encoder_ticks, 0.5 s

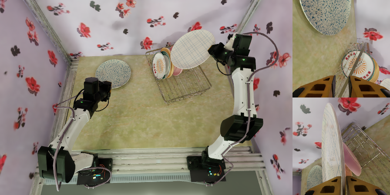R joints -10 100 109 -45 -25 33, 488 -323 343, 80 28 -53, -17 -75 -64, 4. L joints -12 74 54 -16 7 -85, 379 207 204, 77 -27 -58, 55 -19 81, 16. Camera -109 6 982, 47 0 -88, -2 -100 -2
1932,3188,3294,1540,1769,2419,4,1908,2885,2661,1864,2127,1081,16

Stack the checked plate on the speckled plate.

2049,3086,3171,1652,1879,2578,0,1837,2797,2705,1787,2143,1091,16
